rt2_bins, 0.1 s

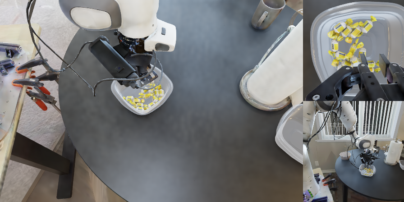R 550 -34 76, -2 0 -100, -59 81 1, 26. Camera 560 -374 587, 4 46 -89, 100 -7 1

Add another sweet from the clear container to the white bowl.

0 128 128 123 128 128 128 182
